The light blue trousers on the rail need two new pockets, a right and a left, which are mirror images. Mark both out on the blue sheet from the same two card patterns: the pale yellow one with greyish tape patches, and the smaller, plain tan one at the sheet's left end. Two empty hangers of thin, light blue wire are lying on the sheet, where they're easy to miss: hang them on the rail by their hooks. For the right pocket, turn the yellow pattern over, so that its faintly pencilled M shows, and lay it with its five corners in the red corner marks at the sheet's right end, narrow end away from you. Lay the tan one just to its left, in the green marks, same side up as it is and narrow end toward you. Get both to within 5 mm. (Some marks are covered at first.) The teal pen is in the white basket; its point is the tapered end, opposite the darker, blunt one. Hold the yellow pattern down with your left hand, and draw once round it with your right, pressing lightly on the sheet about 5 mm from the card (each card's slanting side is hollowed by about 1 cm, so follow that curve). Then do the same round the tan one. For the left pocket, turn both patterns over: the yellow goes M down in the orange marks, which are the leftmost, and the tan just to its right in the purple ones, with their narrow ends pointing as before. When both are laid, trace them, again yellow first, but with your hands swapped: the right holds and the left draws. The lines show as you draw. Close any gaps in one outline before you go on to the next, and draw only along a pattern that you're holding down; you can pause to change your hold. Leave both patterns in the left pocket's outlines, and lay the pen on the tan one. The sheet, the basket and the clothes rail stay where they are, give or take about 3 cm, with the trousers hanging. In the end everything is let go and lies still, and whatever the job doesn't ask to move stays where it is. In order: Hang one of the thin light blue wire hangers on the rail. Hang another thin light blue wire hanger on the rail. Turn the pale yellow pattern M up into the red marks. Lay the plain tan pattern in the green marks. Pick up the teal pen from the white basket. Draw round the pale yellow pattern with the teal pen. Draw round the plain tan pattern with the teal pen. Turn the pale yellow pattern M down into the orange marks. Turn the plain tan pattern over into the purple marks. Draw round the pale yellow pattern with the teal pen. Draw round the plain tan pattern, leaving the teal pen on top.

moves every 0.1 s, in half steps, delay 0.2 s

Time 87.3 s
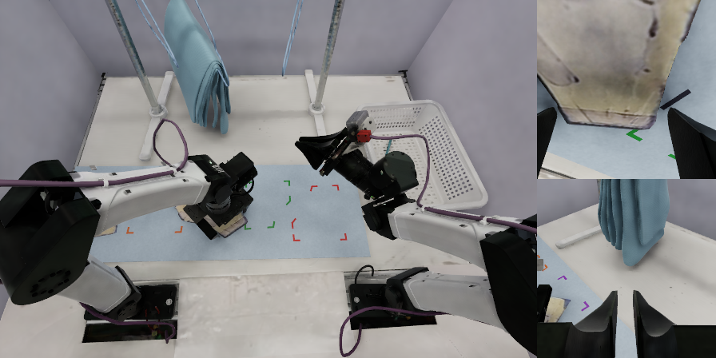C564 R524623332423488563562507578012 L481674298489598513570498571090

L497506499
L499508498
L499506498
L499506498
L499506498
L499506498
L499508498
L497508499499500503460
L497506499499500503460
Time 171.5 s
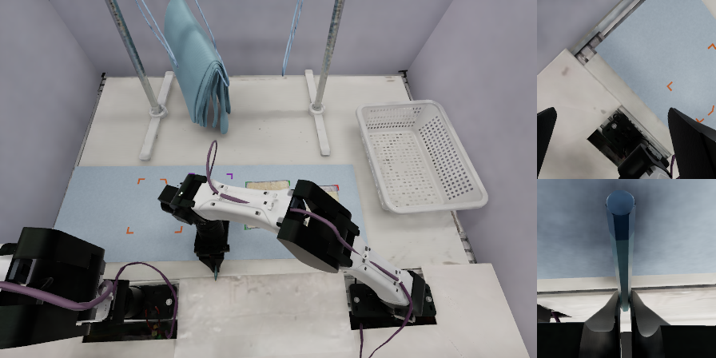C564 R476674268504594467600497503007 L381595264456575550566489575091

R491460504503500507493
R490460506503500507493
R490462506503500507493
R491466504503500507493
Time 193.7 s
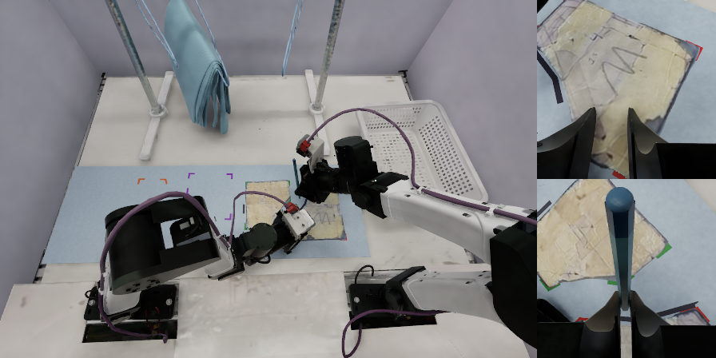C564 R526660318432563538561520577007 L535671296582525551552499415024

R530482553535564506493 L487508499
R533474556537566507493 L488506498
R535466555540566508493 L487506501
R540464553540566508493 L487508501
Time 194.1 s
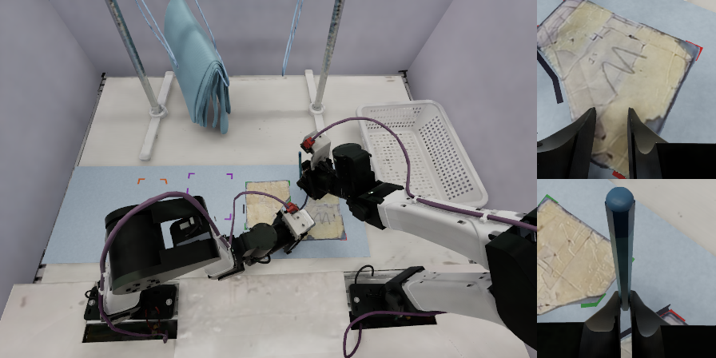C564 R529661325444559559578511562007 L535671296582525551552499415024

R547470548539566511493 L487508501
R543490532530556505493 L488508498
R540508519520544503493 L488506498
R533514506515534500493 L487508501
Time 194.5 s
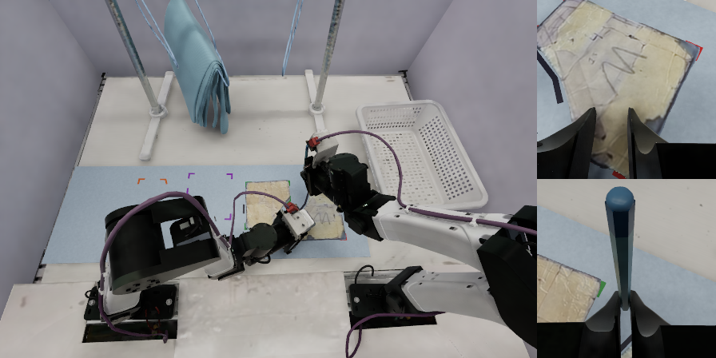C564 R532659331461547579590503543007 L535671296582525551552499415024

R527510502512526502493 L487508501
R522508502512522504493 L487508501
R520508503510520504493 L488506498
R520512501510518504493 L488506498
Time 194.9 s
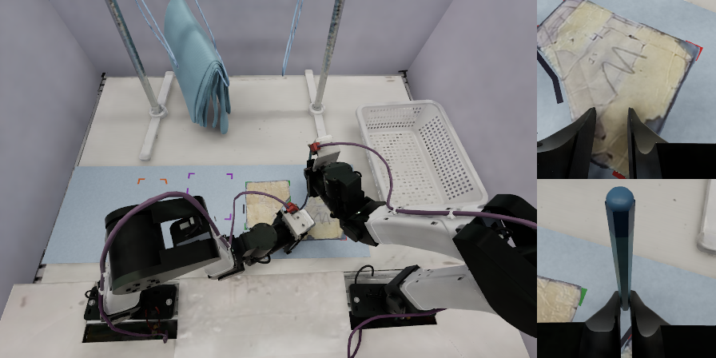C564 R535662332471544585595499532007 L535671296582525551552499415024

R519512499508518503493 L488508498
R517510500509516505493 L487508501
R515504500509514505493 L487506501
R514500499509514505493 L489506500
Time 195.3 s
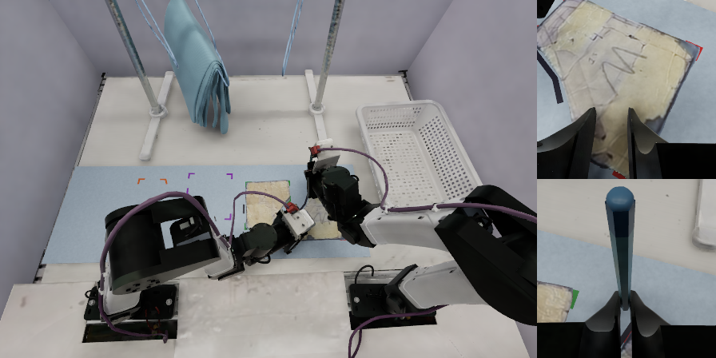C564 R536664332475542587596498528007 L535671296582525551552499415024

R514498497506512504493 L489506500
R513496495506512504493 L488508498
R513498495503510503493 L487508501
R513498495503510503493 L487506501
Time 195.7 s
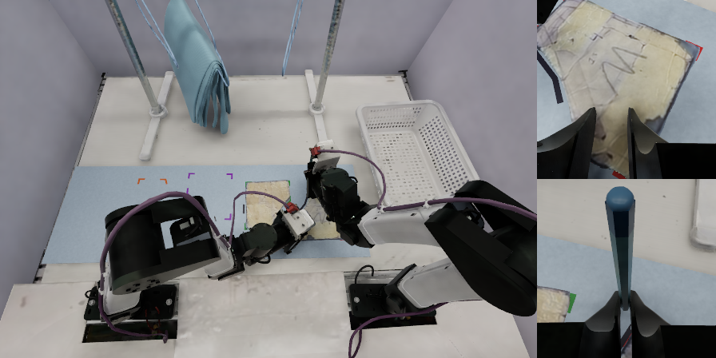C564 R536665333476540588596499527007 L535671296582525551552499415024

R511500496503508501493 L487508501
R507498497503506501493 L488508498
R504496499 L488508498
R502496499 L489506500
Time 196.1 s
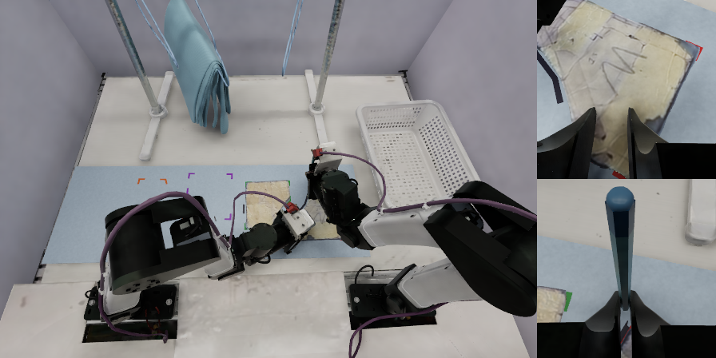C564 R538665332479540589597499524007 L535671296582525551552499415024

L487508501
L487508501
L489506500
R502518495 L488506498
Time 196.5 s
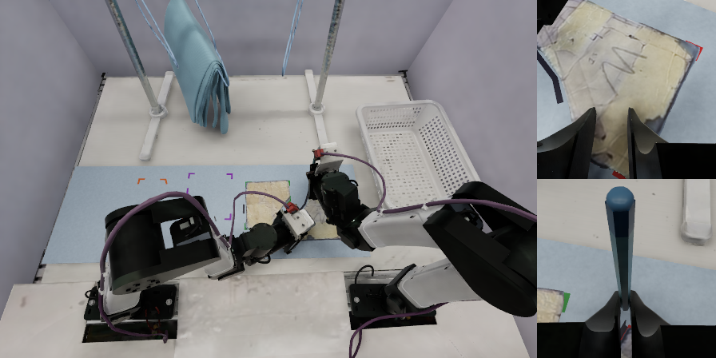C564 R538665332480539590598499522007 L535671296582525551552499415024

R507538491 L488508498
R516546481491496495493 L487508501
R524546473482496488493 L487506501
R551538478483506485493 L487508501
R574536481485518484493 L488506498
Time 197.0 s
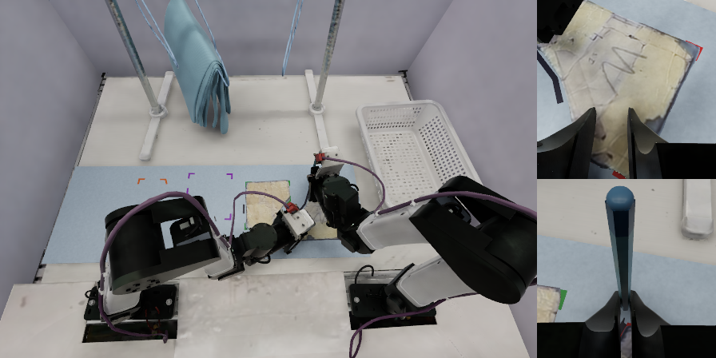C564 R539667332480537591598500522007 L535671296582525551552499415024

R584540484483522485493 L488508498
R584544484481522484493 L488508498
R576544481479518485493 L487506501
R571544478477516485493 L487508501
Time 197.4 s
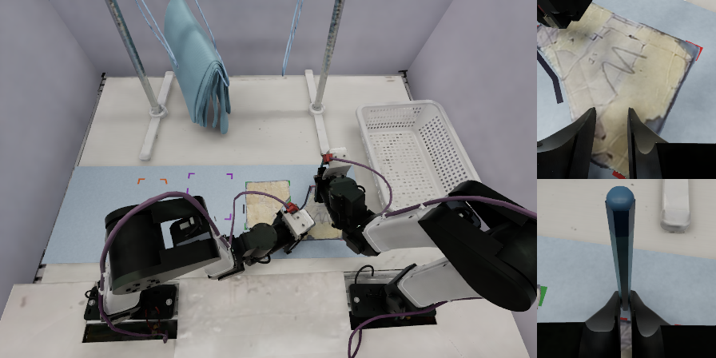C564 R545667331485538592599499516007 L535671296582525551552499415024

R568544477477516485493 L487508501
R567544478476516488493 L488508498
R567542478476516488493 L488506498
R567542478476516488493 L489506500
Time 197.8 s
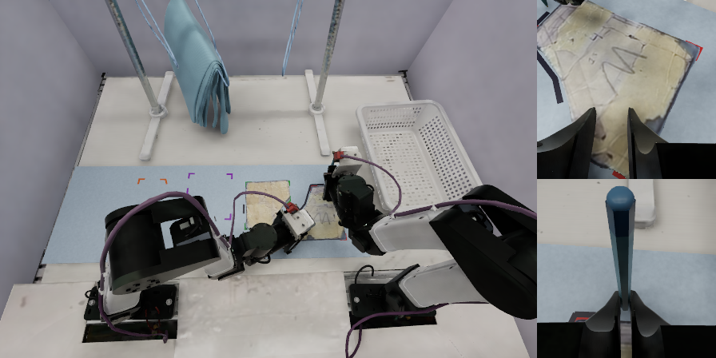C564 R552667332493539592600499509007 L535671296582525551552499415024

R566542476477516490493 L487508501
R563542475477516490493 L487508501
R562542473477514492493 L487506501
R561542474475512491493 L488506498
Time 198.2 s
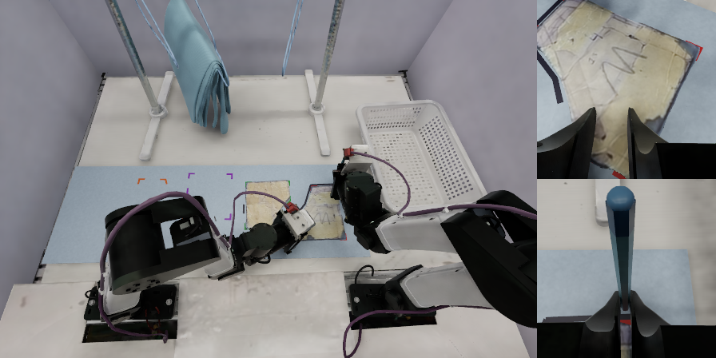C564 R559667332500541591600498501007 L535671296582525551552499415024

R536552445465502492493 L488508498
R509564419455492494493 L487508501
R495566416455486496493 L487508501
R499564416458490493493 L487508501
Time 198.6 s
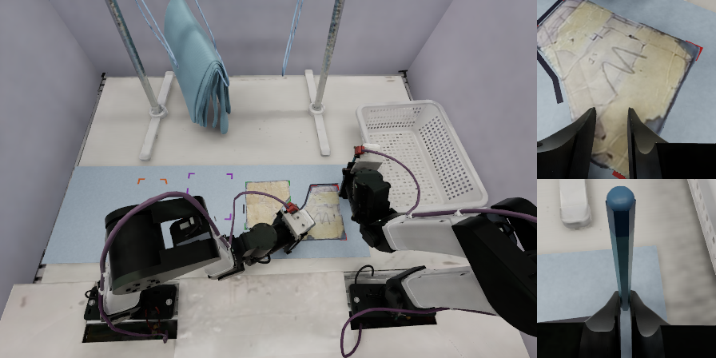C564 R565667332506544590600498494007 L535671296582525551552499415024

R504560419460492492493 L488508498
R506562412458490491493 L488506498
R510564406454490492493 L487508501
R510558412454490492493 L487508501
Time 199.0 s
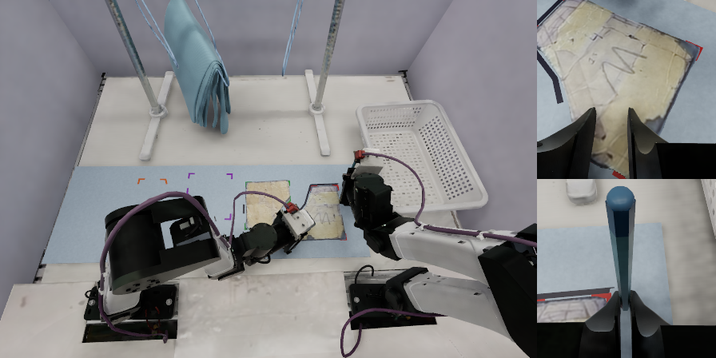C564 R564667327504548588600499496007 L535671296582525551552499415024

R508552417456490492493 L487508501
R506548418456488492493 L488508498
R505544421457488494493 L488506498
R506544418457488494493 L488508498
